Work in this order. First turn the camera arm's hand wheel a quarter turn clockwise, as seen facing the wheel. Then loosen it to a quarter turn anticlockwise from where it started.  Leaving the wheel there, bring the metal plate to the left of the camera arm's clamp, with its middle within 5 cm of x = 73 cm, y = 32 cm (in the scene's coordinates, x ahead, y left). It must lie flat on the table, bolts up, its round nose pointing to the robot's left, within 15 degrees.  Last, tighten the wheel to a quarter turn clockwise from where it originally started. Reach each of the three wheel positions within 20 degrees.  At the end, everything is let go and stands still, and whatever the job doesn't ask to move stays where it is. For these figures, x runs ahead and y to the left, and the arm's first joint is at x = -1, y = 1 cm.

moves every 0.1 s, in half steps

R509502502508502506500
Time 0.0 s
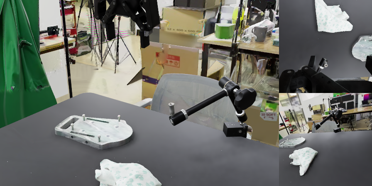C522 R495542417506599515419496559085e420463311

R520506505515502511500
R542512510531506523500
R560520515546506533500
R581530518559508543500
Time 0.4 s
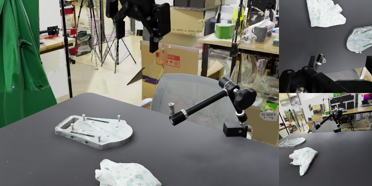C522 R501543418496595530423478560085e424462311

R596538520564508547500
R609546523567508549500
R619552527566510547500
R630554532565510543500
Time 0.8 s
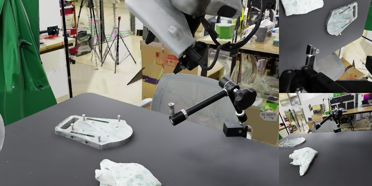C522 R515550419476575562438439549085e438461316

R637558534563508542500
R648562536558508539500
R659572537555506535500
R665586539550506532500
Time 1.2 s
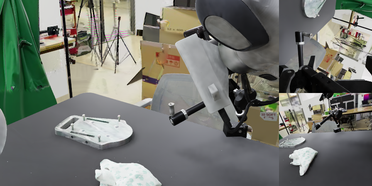C522 R532556422467542585459413528085e457464339

R667600539547504531500
R663612540545502530500
R658616541545500530500
R653612547544500528500
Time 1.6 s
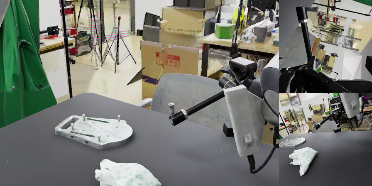C522 R554570427468515593476403508085e484484362

R648606552542498526500
R638598561537498523500
R628588570533496522500
R604570574525494518500
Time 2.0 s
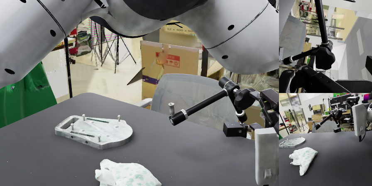C522 R573586436471496595486401491085e503511364

R585556573520494513500
R561538560513492509500
R548524549508494506500
R537512530505496503500
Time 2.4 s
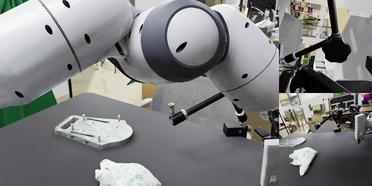C522 R580592444469489594490402485085e509527363

R529502517
R524498506
R521496501
R518496499
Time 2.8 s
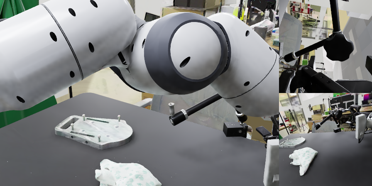C522 R581593446467488594490402484085e510532362

R515498500
R513498501
R507500502
R505500503
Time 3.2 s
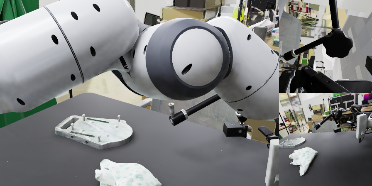C522 R583593446468487594491402483085e510533361

R501500502
hold
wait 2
R495498512
R491496521500498500500
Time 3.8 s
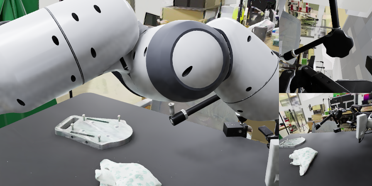C522 R583593446468487594492402483085e510534361

R483490539505492503500
R475488554507486504500
R469488564509480504500
R466492567511476503500
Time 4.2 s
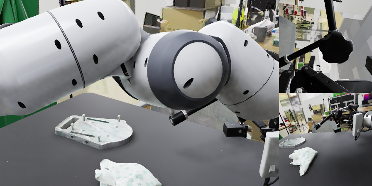C522 R581590454464482591495402479085e510537362

R466494561509480502500
R467496554507484502500
R471496541504488501500
R476496533502492499500
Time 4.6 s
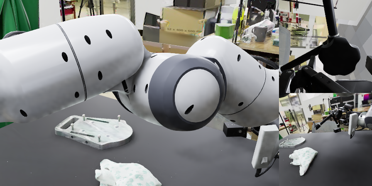C522 R577588462458478588498403475085e510544364

R483498521
R489500513
R492502508499498498460
R493504506500498500460
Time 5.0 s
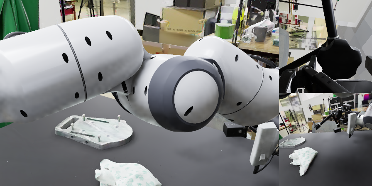C522 R576588463457478587498403475079e509545364

R493506506498498501460
R493506506498498501460
R493504506491494515460
R493504506483490531460
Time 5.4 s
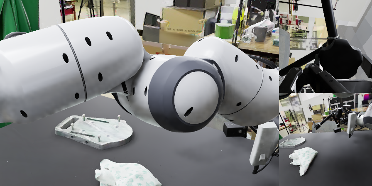C522 R576588463457478588502403477070e509545364

R493504506469482562460
R493502506456476586490
R493502506446472603490
R491502506443470612490
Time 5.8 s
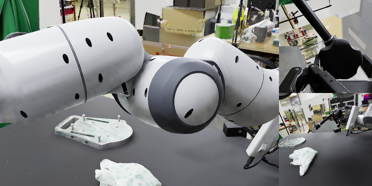C522 R576588464457478588538407496070e509545364

R491500504442470617490
R491500504440470619490
R491498504444472612490
R491498504447472605490
